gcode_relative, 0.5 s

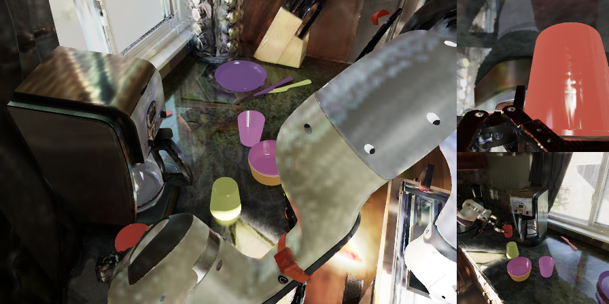R 596 295 62, 55 -54 -64, 71 70 2, 74. Camera 279 547 684, 29 -65 -70, -91 -41 0

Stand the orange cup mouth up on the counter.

G91 G1 X0.1 Y-0.4 Z0.2 A0.1 B0.0 C0.2 S33.6
